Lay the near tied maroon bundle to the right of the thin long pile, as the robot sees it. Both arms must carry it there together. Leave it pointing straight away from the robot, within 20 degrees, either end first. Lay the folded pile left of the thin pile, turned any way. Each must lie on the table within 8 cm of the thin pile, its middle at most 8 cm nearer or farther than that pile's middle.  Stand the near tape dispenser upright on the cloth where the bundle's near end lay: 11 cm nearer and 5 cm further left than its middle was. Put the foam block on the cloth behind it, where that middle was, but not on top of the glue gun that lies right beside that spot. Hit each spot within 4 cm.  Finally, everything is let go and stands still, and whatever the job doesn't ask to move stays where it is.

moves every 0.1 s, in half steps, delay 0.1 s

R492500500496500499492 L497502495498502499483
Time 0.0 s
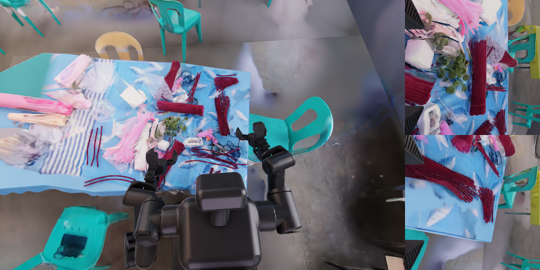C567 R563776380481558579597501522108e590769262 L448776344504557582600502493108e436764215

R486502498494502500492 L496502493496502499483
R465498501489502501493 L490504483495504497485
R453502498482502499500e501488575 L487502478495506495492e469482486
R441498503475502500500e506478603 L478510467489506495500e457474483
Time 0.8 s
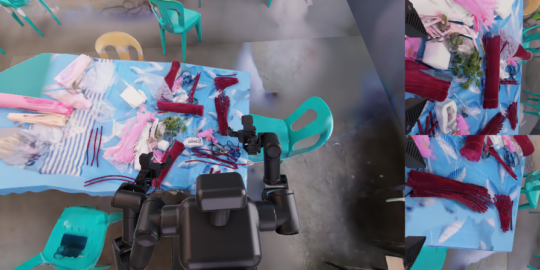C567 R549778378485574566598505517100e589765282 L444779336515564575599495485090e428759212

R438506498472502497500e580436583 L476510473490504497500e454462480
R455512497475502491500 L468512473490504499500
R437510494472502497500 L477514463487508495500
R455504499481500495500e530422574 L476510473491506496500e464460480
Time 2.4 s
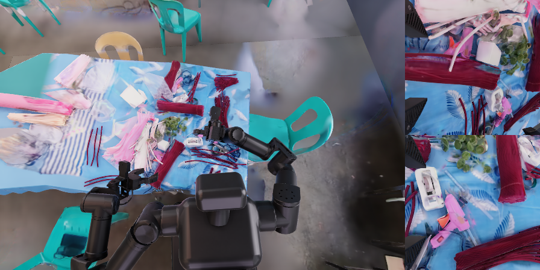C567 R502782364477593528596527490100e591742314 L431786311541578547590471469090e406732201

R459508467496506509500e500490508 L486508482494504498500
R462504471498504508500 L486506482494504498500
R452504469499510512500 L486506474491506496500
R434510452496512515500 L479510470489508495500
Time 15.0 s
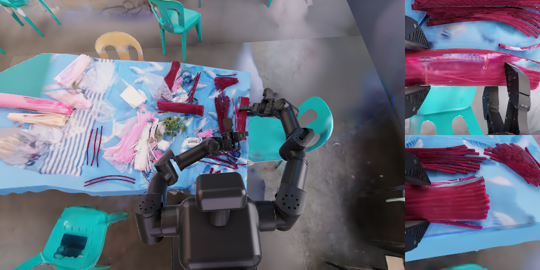C567 R566807419452580535582555484055e598719324 L561806379540579545590458494057e459751303

R494510492499496498530 L503502497498500499524
R494510492499496498530 L503502497498500499524
R494508492499498498526 L501502496500500500521
R500504494498498499512 L497500503500500500509
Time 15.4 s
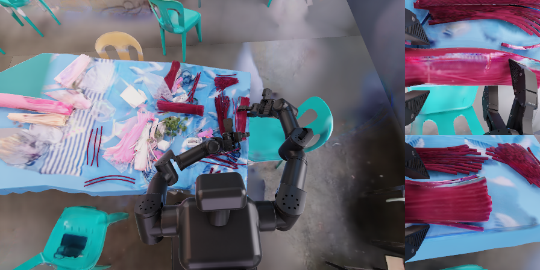C567 R565808419452581535582555485077e598719324 L561806378541580545590457494075e459751303

R505496495 L494492500e489488512
R510492494 L488486497e482486512
R515474491 L481466493
R515458490 L480456482
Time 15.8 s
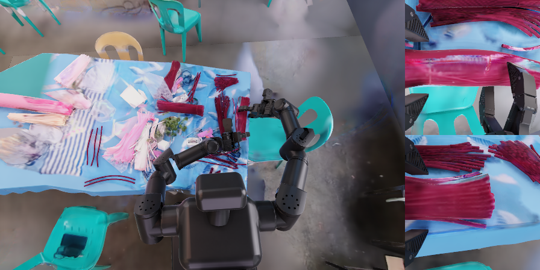C567 R566807417453582533583554485084e600718323 L560805376541580544590457494080e456750304

R517444482504496501500 L463446482501506502500
R519438474504494499500 L448444478503512505500
R518444470506490500500 L433454489504516507500
R512452468506486500500 L434464491502518507500
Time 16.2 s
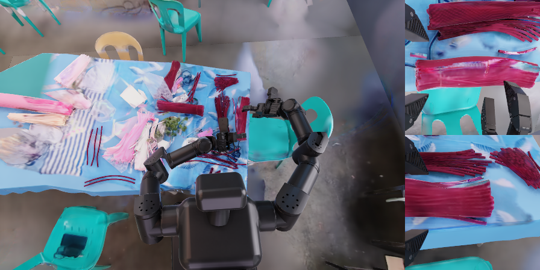C567 R571798412453582533584553488084e613717317 L551796372541581542591460488080e446748304

R511462468505486497500 L437472496502516507500
R509464467507482496500 L438474498504518507500
R506468462509480496500 L433478497504522507500
R504468462509480496500 L428478500504522507500
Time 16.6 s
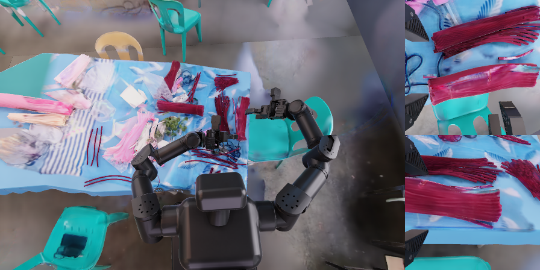C567 R574792404451582530586551499084e621714312 L538792369542583537590465475080e434742305

R502478478505486497500 L454484502503512505500
R499484473507486498484 L456484501503512505500
R496480462509480496484e528498470 L444484492502518509500
R497482450510476494487 L423480501503518511500
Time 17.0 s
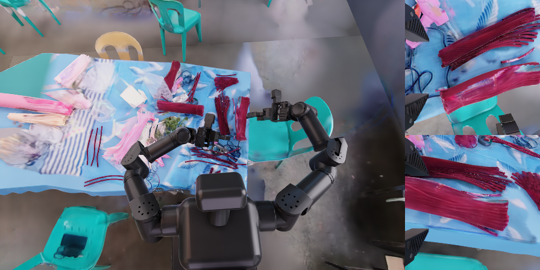C567 R575789397450582528587548512078e627712307 L527790368543585532588470463080e425736305

R493484473507486498494 L458484501503512505500
R493490465505486497500 L456486503503514505500e480484497
R489490447508478494500 L441488495502522509500
R491490448510478494500 L434484506504518509500
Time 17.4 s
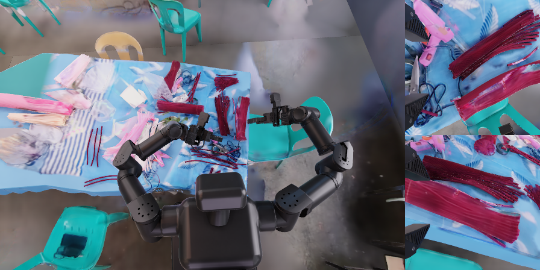C567 R574787388450583525586544525069e632711301 L517788366542587527583474451080e419731305

R486492445510476494500 L445486506504520509500
R484496436510474494500 L448492501503524511500
R482496444507476496500 L455494505504518509500
R485500440508476494500 L464498503504520509500
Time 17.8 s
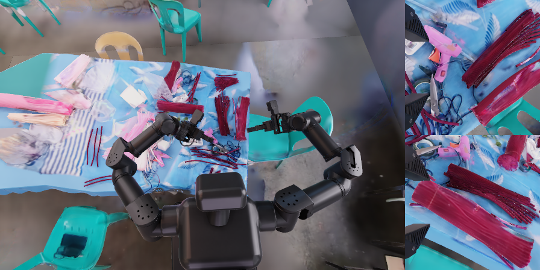C567 R572787377450584522582539542069e637708294 L506786365540589522576481438080e415725305

R482500433510474494500 L467502502501524511500
R483500438507478496500 L472500503502520509500
R485500438508478494500 L474500504504520509500
R482500433510474492500 L471502499503524511500
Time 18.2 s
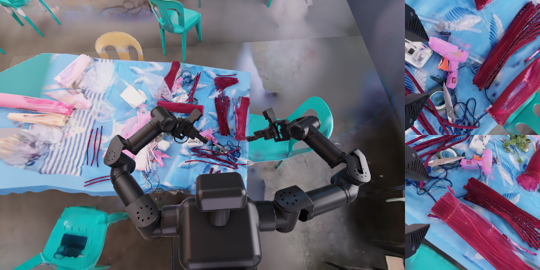C567 R570787365450585518575532557068e641705287 L499787365538591516566486427080e414720307

R483500440508476494500 L475500500502520509500
R483500438507476496500 L475500500504522509500e490456506
R482500433510474494500 L469504498503526511500e490450506
R483502438506478493500 L471502501503520511500
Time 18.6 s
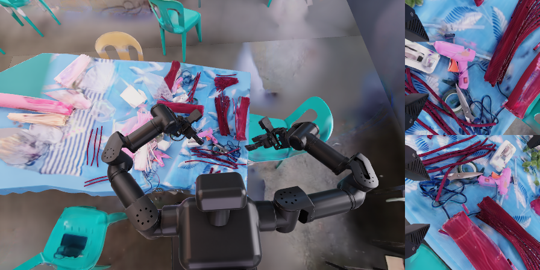C567 R567788352451586515566524571068e644702281 L494788364534593511554490416080e414714308

R479500439506476493500 L471504501503522511500
R476500434510472494500 L469504500503528511500
R477500446507478496500 L475502500502520509500
R471504447507476496500 L473504499504522509500
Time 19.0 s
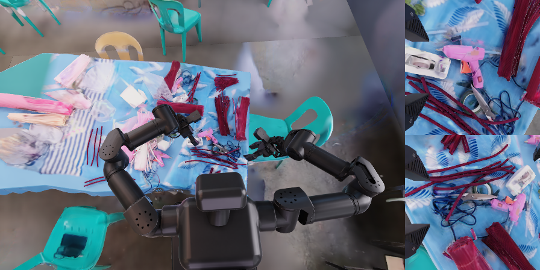C567 R564788340453588512553517583068e646699277 L489789364529595507539495408080e413708309

R460504446510470492500 L467506500503528511500
R468502456505478495500 L476504498502518509500
R459502467507476496500 L482510499502514507500
R448506464510470492500 L484516500502518507500
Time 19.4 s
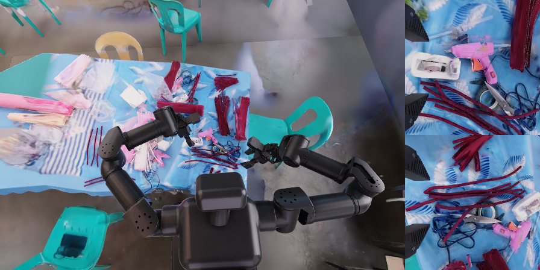C567 R558789332456589509540510591068e646700277 L484790363524597504525498403080e412704309

R455502467507478498500 L487512501501512504500
R455500474507478498500 L496514501501506502500
R446506469510470492500 L499518504503504503500
R449500472507478498500 L499514502
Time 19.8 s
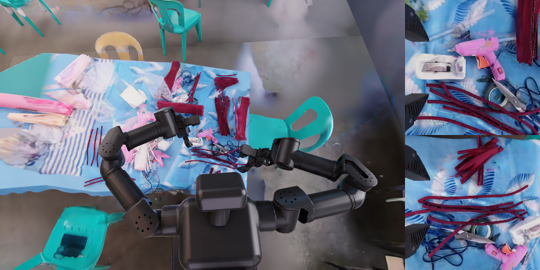C567 R550791326459591507524503597068e643704283 L481793363521598504518500402080e412703309

R453500475507478498500e477542533 L501510502
R446504471512470493500e465556549 L503510505
R447500472507478498500 L503508503
R451500475507478498500 L503504503
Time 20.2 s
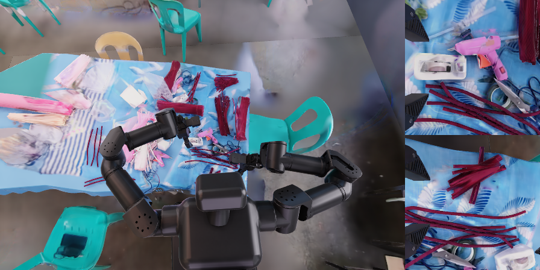C567 R541793320462592505506497600068e638713291 L481796363521598504517500402080e413704309

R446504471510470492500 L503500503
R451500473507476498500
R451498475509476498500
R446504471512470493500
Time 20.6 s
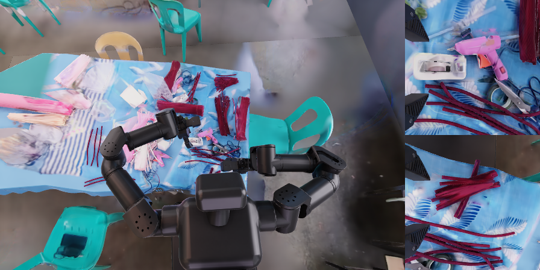C567 R532794316465594504491492599068e630720300 L482796363520598504517500402080e413704309

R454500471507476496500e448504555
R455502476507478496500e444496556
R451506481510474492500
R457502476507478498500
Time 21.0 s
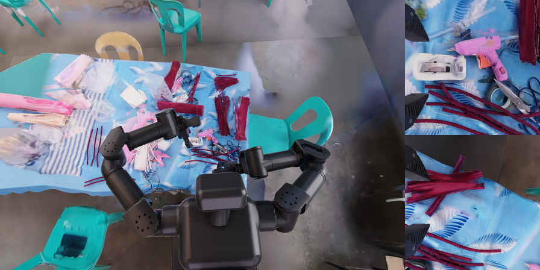C567 R524796311469595504473487595068e619722310 L482796363520598504517500402080e413704309

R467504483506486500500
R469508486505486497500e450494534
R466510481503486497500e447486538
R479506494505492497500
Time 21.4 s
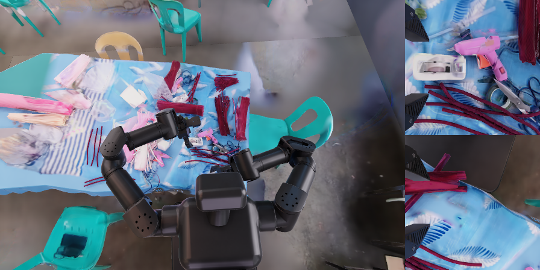C567 R517798306471596504462485591068e608724317 L482796363520598504517500402080e413704309

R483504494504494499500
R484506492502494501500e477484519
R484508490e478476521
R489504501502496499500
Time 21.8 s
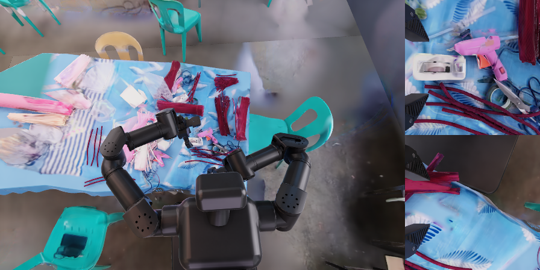C567 R513800304471596504459484590068e602723321 L482796363520598504517500402080e413704309

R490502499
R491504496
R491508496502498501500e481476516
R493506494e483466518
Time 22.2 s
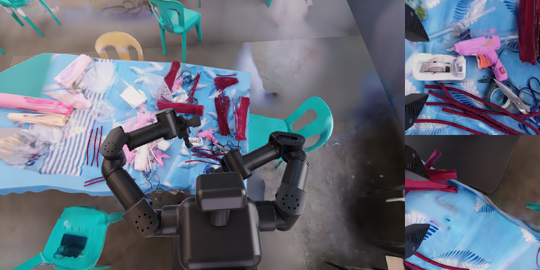C567 R511801304472596505457483589068e599721323 L482796363520598504517500402080e413704309

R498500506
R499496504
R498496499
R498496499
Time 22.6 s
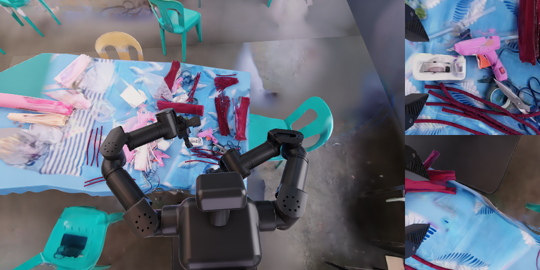C567 R511802304472596505457483589068e597718325 L482796363520598504517500402080e413704309

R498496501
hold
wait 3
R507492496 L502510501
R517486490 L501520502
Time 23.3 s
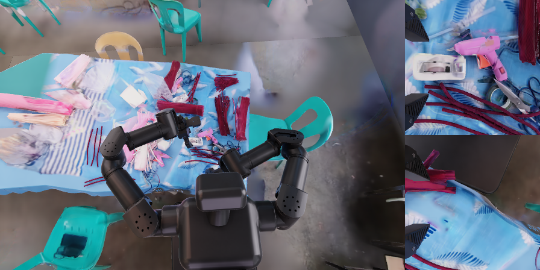C567 R511801304472596505457482588068e598717325 L482796363521598504517501401080e413704309

R536488482501498498500e525468498 L503538503498502499500
R549492478e538460496 L504550501
R538498487 L501536496
R528518489 L498522499
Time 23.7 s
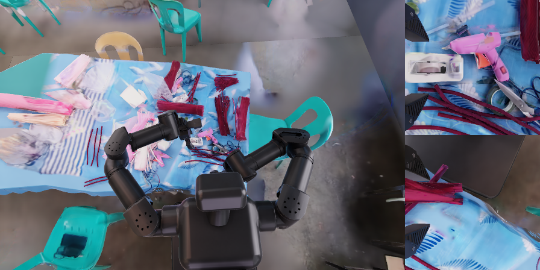C567 R518799300472596505456483588068e602713324 L483803364521598503516500401080e415708310

R521530489 L501516504
R523528483e511488497 L500516500
R509524490e497486505 L498508499498500501460
R501524502 L496504501499500502460
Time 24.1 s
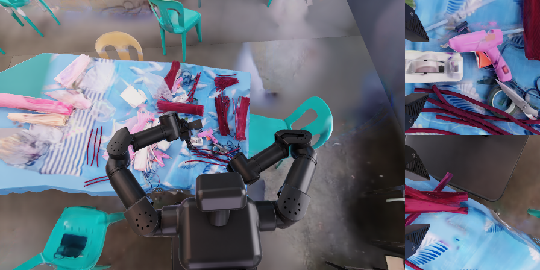C567 R521803298472596505456483588068e605712323 L484806364521598503516500401077e416709311

R497524503 L498502501500498500460
R496520499 L498500501500498500460
R499518498 L496500499500500500460
R499512498 L496500499500500500460
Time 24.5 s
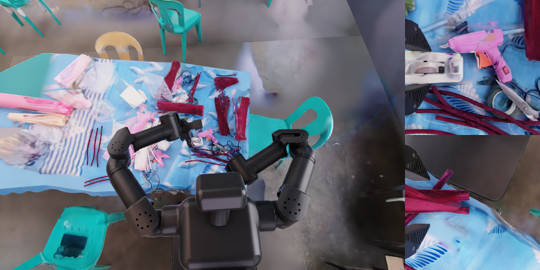C567 R520807299472596506456482588068e603713324 L484806364521598503516500401051e416709311

R499512498 L496500499500498500460
R499514498e493496504
R499516498e493496504
R502510501501498498460
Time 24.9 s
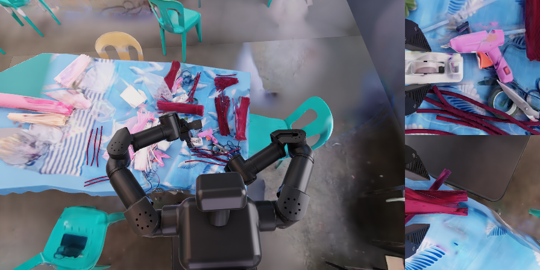C567 R519810298472596505456483588068e602713324 L484806364521598503516500401051e416709311

R501504502500498500460
R499502502500500500460
R502502501500500500460
R502502501498500499469
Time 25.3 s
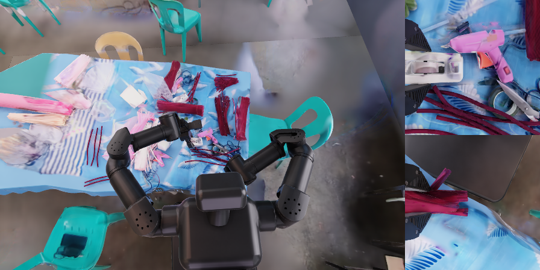C567 R519810298472596505455482587031e602713325 L483806364521598503516500401051e416709311

R502502501498500499471
R501500502500502500471
R502500501500500500471
R500500500
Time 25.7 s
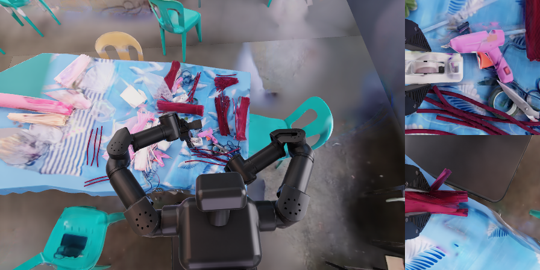C567 R520811298472596504455483588030e602712325 L483806364521598503517500401051e416709311

hold
hold
R501492498 L499492502
R501484498 L498484501
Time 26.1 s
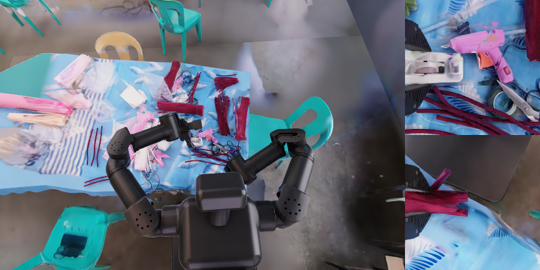C567 R520810298472596504455483588030e602712325 L483806364521598503517500401051e415709310

R500466500 L496466501
R499452504 L495452503
R501446521502502501490 L489444493
R502444538 L482442481
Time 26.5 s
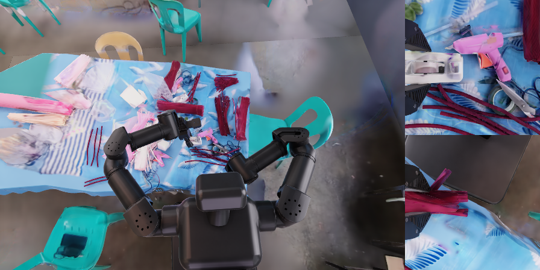C567 R521804298473596503455485588030e603709325 L482800363520598503517500401051e413706309

R505454559503504503490 L479456463
R506466570503504503490 L479470453
R509478560 L483482456
R510486563502504499490 L481488454
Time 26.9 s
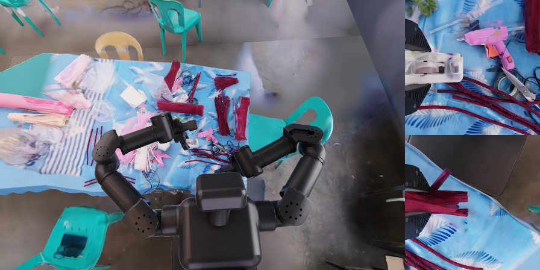C567 R522796308472596504457484589030e610700323 L477793355520598503517499401051e406702304

R511490569 L479492445
R513490578502506501490 L476496436
R511494553 L486496459e475510471
R509496552 L483498461e475512469
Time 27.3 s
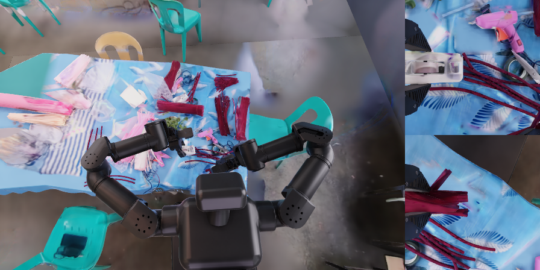C567 R524794321473596505459483590030e614694320 L472792345520598503517500401051e399702296

R509494562500502500490 L479500447500502500490
R512490580502506499490 L472502435
R508494550 L484500459
R499496549502504501490e502504501 L477500463
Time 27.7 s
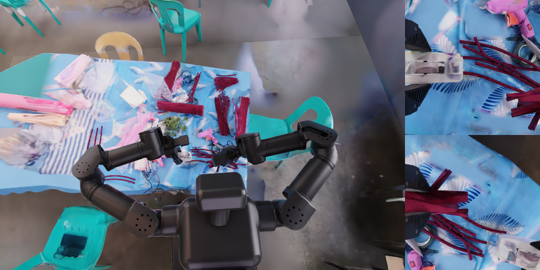C567 R525793333473596506461483590030e616692319 L468792334520598503517500401051e393703288

R494496561e495508503 L465500454
R490494576500506500490 L457502441
R483496574 L456502447
R475498572500504500490 L451502452
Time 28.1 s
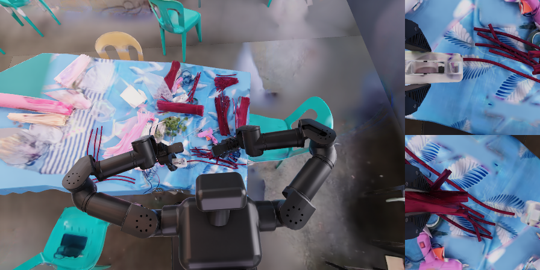C567 R525792345473596507463483591030e615692320 L460793325520598503517500401051e387703277

R473498571502506501490 L449502451
R481498542 L471502470
R479500542 L470504472
R472502553498502501490 L457504468
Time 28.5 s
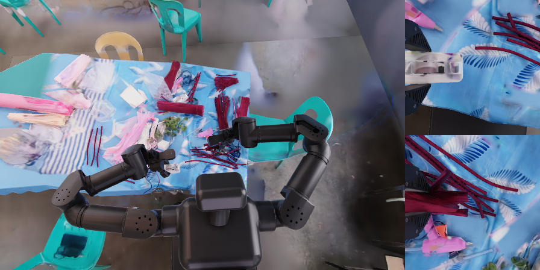C567 R520792357474596508466483592030e609693323 L451794317520598503516500401051e382704262

R465500569500506500490e460518520 L447506457498502499490
R476500545 L470504472
R473500540 L477512475
R471502554499502502490 L475516477
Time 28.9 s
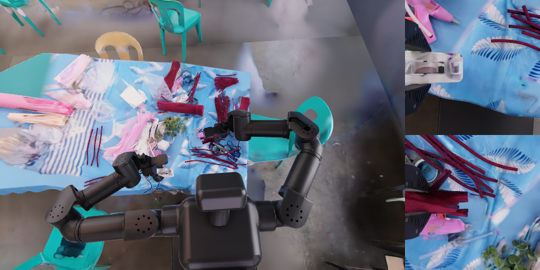C567 R515792367474596508468483593030e602695327 L442794312520598504515500401051e381705248

R466500568501506502490 L468522471
R478500544 L478516482
R474500543 L487518488
R469502556500502500490 L490522491
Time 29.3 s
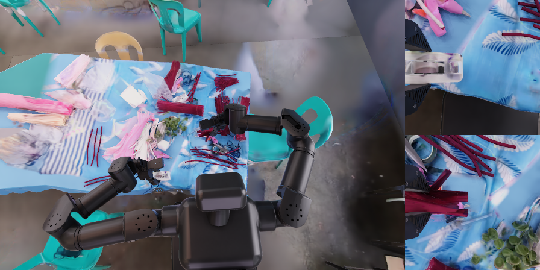C567 R510792378473596509471483594030e595696329 L438798308520598503515500401051e381705241

R466502568500506500490 L486528490
R477500541 L492520492
R477508540 L495518495e498492508
R470518550500502500490 L500520500e499494512
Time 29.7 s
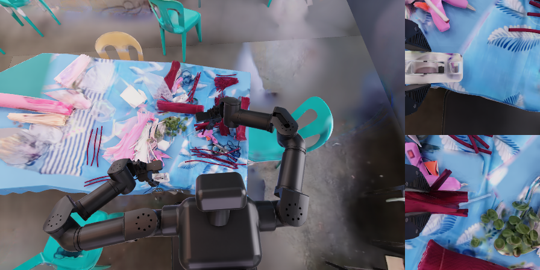C567 R505793389474596510473483595030e585699331 L436802306520598503516500401051e381705240

R476518545 L501518498
R479530534e457540499 L502512499
R482538530500502500490e455546497 L502510501
R484536514 L502506501
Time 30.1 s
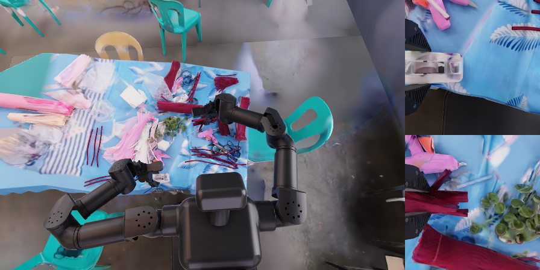C567 R502796397474596511474482595030e577703332 L435805306520598503516500401051e381705242

R490532506
R495530505
R496532501
R496526501
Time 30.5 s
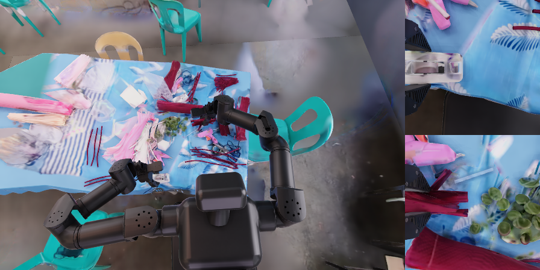C567 R499804400474596511475483595030e571709331 L435806306520598503516500401051e381705242

R498516499
R501514498
R501514498
R499518498
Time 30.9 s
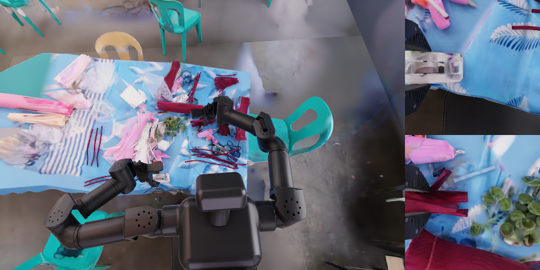C567 R499807400474596511475483595030e569711331 L436806306520598503515500401051e381705242

R498518499
R499512498
R501510498e501518496
R501510498e499518496
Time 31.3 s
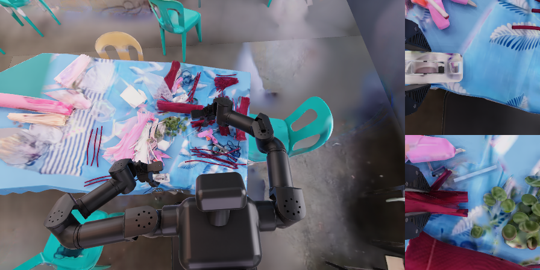C567 R499809400474596511474482595030e568713330 L436806306520598503515500401051e381705242

R497508495
hold
hold
hold
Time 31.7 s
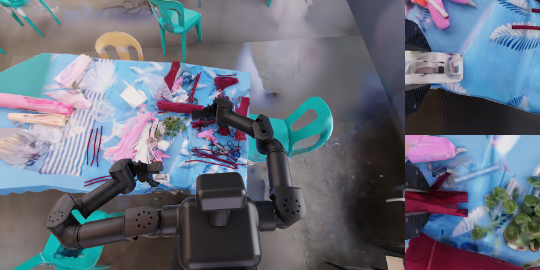C567 R499810400474596511475483595030e568715330 L436806306520598503515500401051e381705242

R499500498500500500517 L500500500500500500523
R499500498500500500517 L500500500500500500523
R498500499500500500515 L500500500500500500520
R500500500500500500507 L498500499500500500509
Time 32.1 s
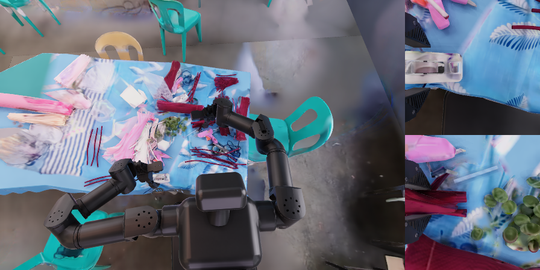C567 R499810400474596511475483595041e569715330 L436806306520598503515500401067e381705242

R502492499 L498490499
R503486497 L498480501
R508466500 L499456504
R511452499 L498438506
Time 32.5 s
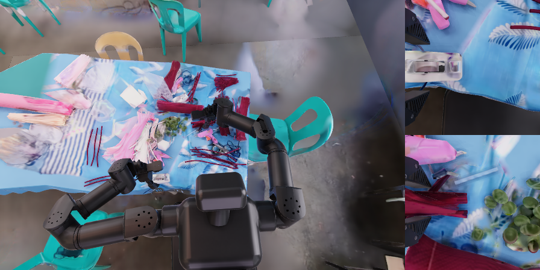C567 R500809399474596510474483595046e570714330 L436803306521598502515499401072e381705242

R521440499500504500540 L500432525502506501509
R532436498500508500540 L502434540502512501509
R539442500502510501540e558478499 L505456561504520501507
R543450501501512502536e557486496 L504476573504524501500
